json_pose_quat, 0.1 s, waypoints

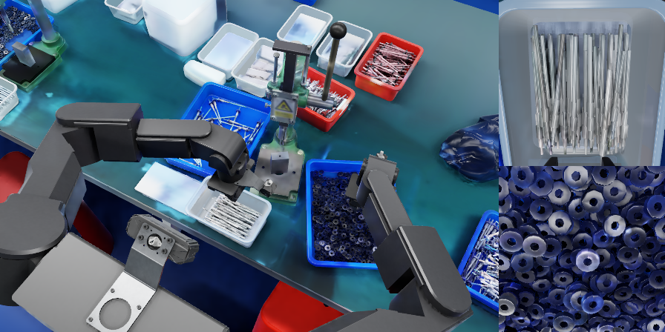R 536 -191 95, 0 0 -100, 15 -99 0, 27. L 391 77 150, 0 -8 -100, -100 -2 0, 19. Camera -81 -236 1137, 47 27 -84, 50 -86 0
{"right": {"position": [0.536, -0.191, 0.095], "rotation": [0.001, 0.997, 0.075, 0.000], "gripper": 0.027}, "left": {"position": [0.391, 0.077, 0.150], "rotation": [0.029, 0.715, -0.698, 0.030], "gripper": 0.019}}

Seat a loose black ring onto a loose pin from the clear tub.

{"right": {"position": [0.537, -0.193, 0.096], "rotation": [0.003, 0.997, 0.074, 0.004], "gripper": 0.029}, "left": {"position": [0.393, 0.077, 0.149], "rotation": [0.021, 0.713, -0.701, 0.025]}}
